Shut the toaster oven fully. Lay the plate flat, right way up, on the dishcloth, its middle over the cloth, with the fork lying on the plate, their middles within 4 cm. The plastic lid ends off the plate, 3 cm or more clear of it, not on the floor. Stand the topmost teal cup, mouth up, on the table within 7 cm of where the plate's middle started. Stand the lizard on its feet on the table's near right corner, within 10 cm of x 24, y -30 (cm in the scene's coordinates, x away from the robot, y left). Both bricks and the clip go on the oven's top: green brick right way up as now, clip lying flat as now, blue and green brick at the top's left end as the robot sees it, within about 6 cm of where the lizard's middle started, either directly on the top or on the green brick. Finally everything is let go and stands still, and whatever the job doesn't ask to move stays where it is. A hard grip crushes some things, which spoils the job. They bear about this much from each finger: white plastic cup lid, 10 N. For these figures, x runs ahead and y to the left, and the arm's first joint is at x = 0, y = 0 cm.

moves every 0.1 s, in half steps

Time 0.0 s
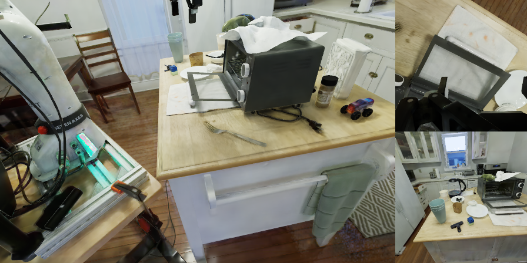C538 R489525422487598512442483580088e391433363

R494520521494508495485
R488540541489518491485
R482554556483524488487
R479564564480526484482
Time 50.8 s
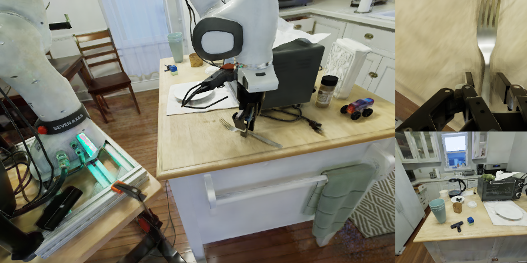C538 R530596367500600500565500576033e445452382

R512512497
R506508499
hold
hold
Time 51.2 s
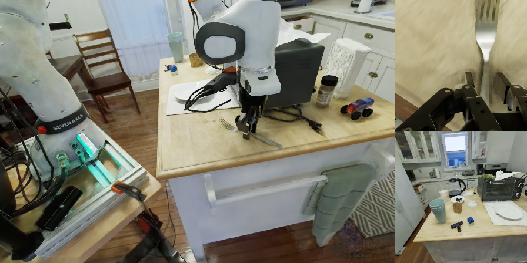C538 R532598366500600500565500576033e447453382

R498496502
R498496502
R498496502
R498496502
R498496502
R498496502
R498496502
R498496502
R498496502500500500467
R498496502500500500467
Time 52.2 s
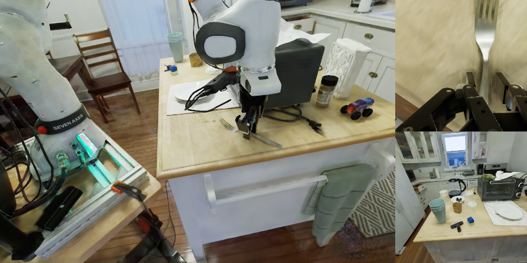C538 R532598366501600500564499576026e447453382

R498496502500500500470
R496498502500500502479
R496500502500500502489
R496500502500500502491
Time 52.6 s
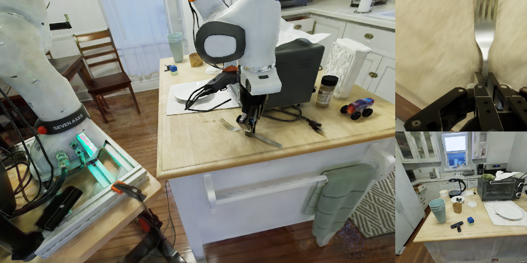C538 R532597366501600500564499576009e447453382

R494500499500500502491
R494500499500500502491
R494500499
R494500499
R496500500
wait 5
R498484498
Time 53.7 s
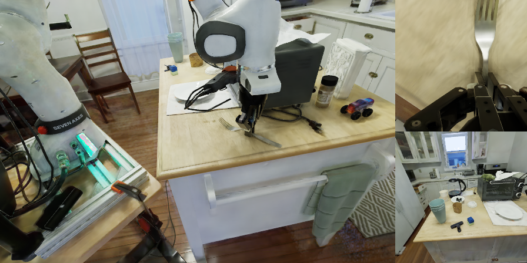C538 R531597367500600501564500577009e446453382

R498470498
R494440495
R493416493
R467418507500498498491
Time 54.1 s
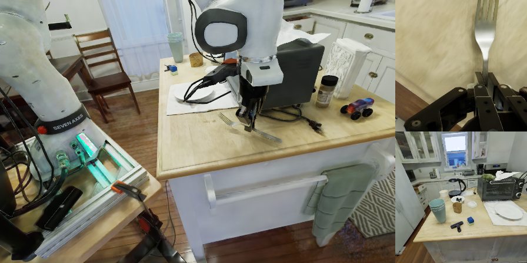C538 R531590366499600500564500577009e443450381

R443430524500496496491
R439452528
R428470537498494498491
R425482540496494496491
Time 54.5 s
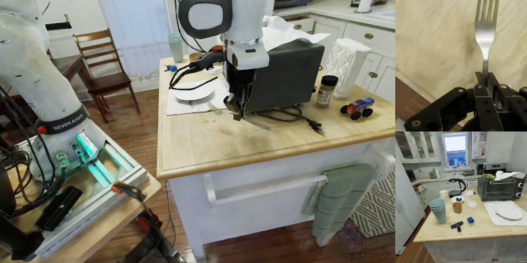C538 R523584370499600501562500579009e434444380

R421486544497492494491
R444488532499494492491
R446486535499494490491
R446484537499494490491
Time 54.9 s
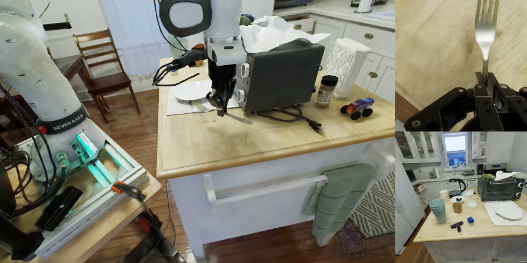C538 R511583377498600500558501582009e425439378

R439484544499494490491
R439484560499492488491
R444484571499492488491
R452484571499492488491
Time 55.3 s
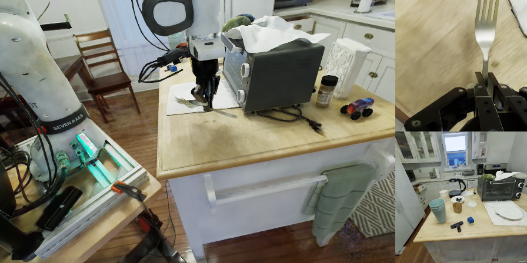C538 R500582385499600498554502584009e417436376

R465486581501492488491
R477486588501492488491
R485488589501492488491
R494490594501492490491
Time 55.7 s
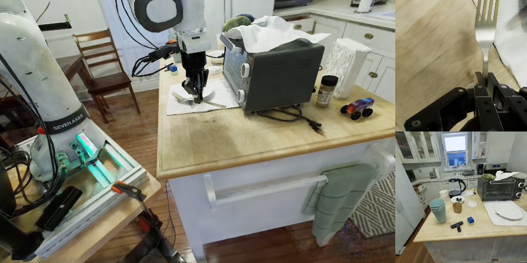C538 R494581398501600498549502587009e412435376

R502494597501492490491
R508494599501492490491
R514496574501494490491
R518496574501494490491
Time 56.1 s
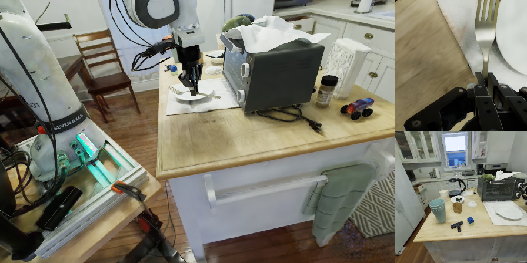C538 R491580410502600498545501589009e411435379

R522498581501494490491
R522500595499494492491
R524502579499494492491
R524506583499494494491
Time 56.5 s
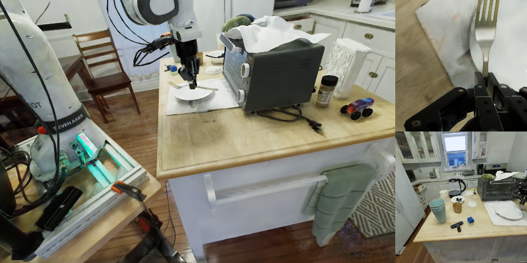C538 R490579420504600498542500591009e411435381

R523508587499494494491
R523508593499494494491
R520508580499494494491
R519524566498494496491
